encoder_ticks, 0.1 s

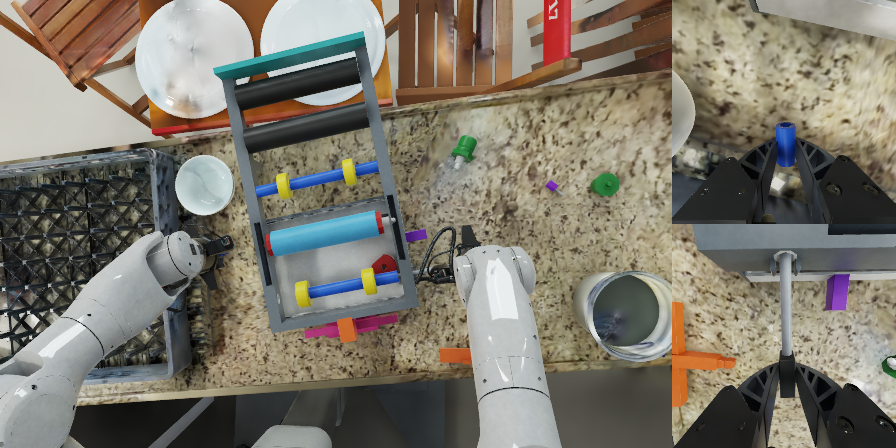R joints -127 63 85 -98 54 -9 44, 402 -348 92, 0 0 -100, 98 20 1, 16. L joints 142 77 -104 -99 -101 26 -24, 409 186 16, 0 0 -100, -92 -39 0, 24. Camera 476 -204 1101, 0 12 -99, 1 -99 -12
606,2767,3016,934,2663,1950,2547,16,3659,2928,860,925,903,2348,1772,24

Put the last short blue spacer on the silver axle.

606,2767,3016,934,2663,1950,2547,0,3659,2928,860,925,903,2348,1772,0
